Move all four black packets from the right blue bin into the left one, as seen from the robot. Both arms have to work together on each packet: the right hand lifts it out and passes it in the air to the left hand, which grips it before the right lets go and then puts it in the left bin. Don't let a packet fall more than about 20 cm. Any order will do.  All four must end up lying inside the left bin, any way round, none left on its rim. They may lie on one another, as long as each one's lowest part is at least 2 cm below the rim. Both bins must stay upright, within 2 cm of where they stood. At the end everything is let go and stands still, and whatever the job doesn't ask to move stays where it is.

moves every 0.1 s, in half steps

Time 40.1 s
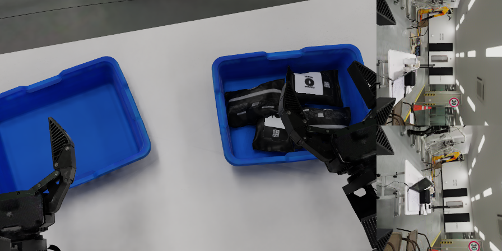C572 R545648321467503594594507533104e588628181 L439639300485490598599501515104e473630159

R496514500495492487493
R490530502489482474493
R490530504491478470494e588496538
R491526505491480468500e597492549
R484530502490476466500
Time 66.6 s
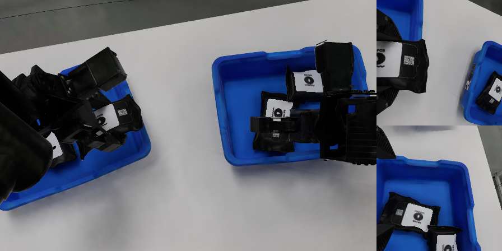C572 R541701315473591532596526509096e599628228 L465695313531593520544504410065e427608225

R518504529485526479500 L464520509498502532490
R520504530486526477500 L464520509498502532490
R520508525483526478500 L458524507498502532490
R515508526486524481500e469484550 L463522506499502530490
R509504519492516488500e497484538 L475518498498500521490
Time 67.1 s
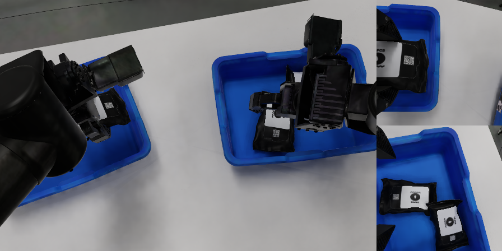C572 R545703321497597523599507485096e586627237 L457698318506598520541516410065e432606232

R511514511496506490500 L483516495497502514490
R510522506498504495500 L479516493497502512490
R506522502497504497500 L479516493496500509490
R506518500e514492514 L482514492496500509490
R504516502499504497500e517490516 L482512492496500509490
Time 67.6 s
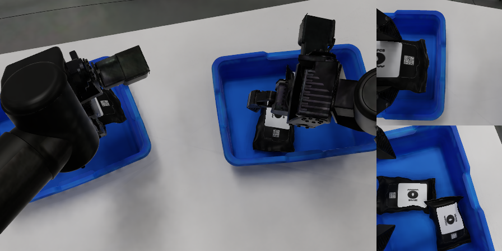C572 R546707322501598521598503481096e586626242 L454699319497598520539520410065e435606235

R514518503498502495500 L484514491497500507490
R508518501497502497500 L483514493497500507490
R507514505 L483514493497502507490
R504508502 L487512490498502506490
R503504499 L488512487
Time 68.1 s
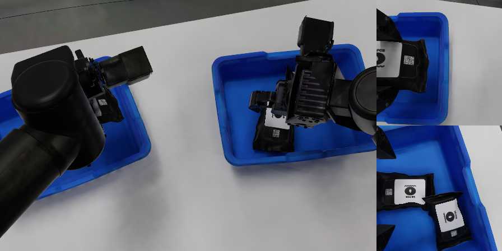C572 R547710322504598520598501480096e587625244 L452700320493598520538521410065e436606236

L492510488
L492512488
L490512487
L493508491
L495504496
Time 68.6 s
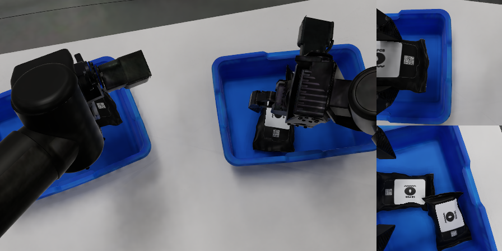C572 R547710322504598520598501480096e587624244 L452701319492598519537521410065e436606236

hold
hold
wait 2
R502526501 L499526502502500501490
R504552502 L498550504506500502490
R503566497 L502560494504498502490
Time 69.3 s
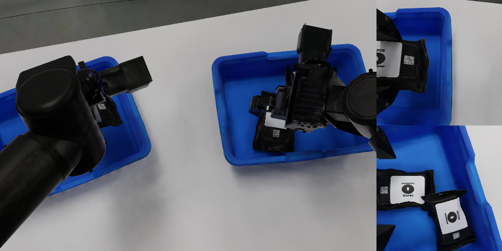C572 R548717322503598520598501479096e586624245 L451707320491597522537524410065e439608236

R498568499 L502556494504498502490
R496560498 L501544498
R498540499 L502556494
R497528503 L502568496
R497522503e492486520 L501570492
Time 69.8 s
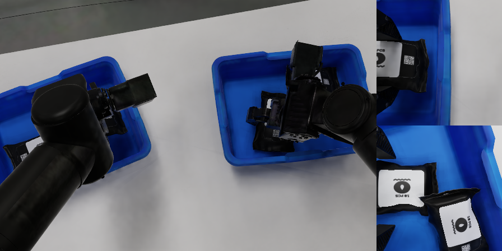C572 R548730322503598520598501479096e581622248 L451721321491597524536526411065e448612237

R496512500501500498460e498488516 L499554491
R505504504502498496460 L497540492
R502500505501500498460 L498522495500498500522
R500498504500500500460 L499506497500498500522
R500498500500500500460 L501500498500500500519
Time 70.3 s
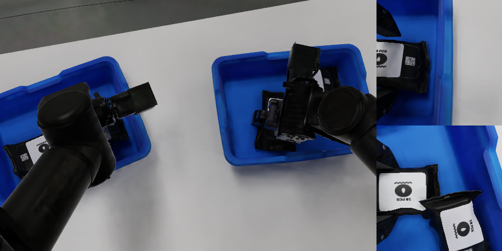C572 R548731322504598520598500479065e582621250 L451727320490596524537526411081e455613239

R498498499500500500460 L502502496498500499508
R498462499500500500460 L503472497
R497426501 L503438499
R497408507505492509490e572506478 L505422504501502492500
R500408506509486515490e582500475 L511422505502502484500
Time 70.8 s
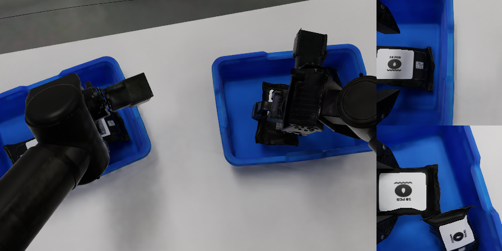C572 R547717322500598521598504482065e591622246 L451716319493597523538524411085e443611235

R507414503515480517490 L507424503502500475500
R499416497515478521490 L511428500500500468500
R492436488515476521490 L517442496501500466510
R485452485517476522490 L526456489502500468510
R478474476516474524490 L535474478500500468508
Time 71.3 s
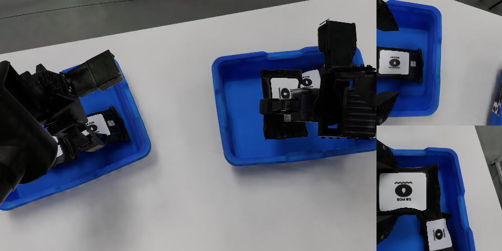C572 R543700321474591532597525505065e609620239 L456701318521595524543513411094e428607228

R473486471516474524490 L540480476499500467500
R473492467515476521490 L539482475499498467500
R469492465514476523490 L539480475499498467500
R470490468514474523490 L537482472499500467500
R472492469515474521490 L537482474499500467500
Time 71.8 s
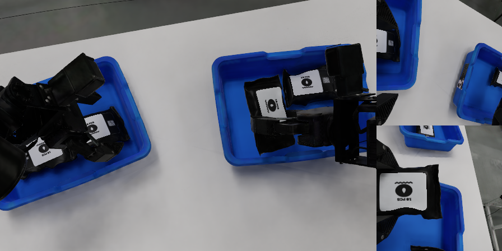C572 R534696314447577535584543532065e619618233 L466695312548584523545498411095e424609221

R470490468516474524490 L537484474499500467500
R469492465516476524490 L533484473499498467500
R471494466514476523490 L533484473499498467500
R466494467514474523490 L533486473499498467500
R471494471514476523490 L535486473498498469500
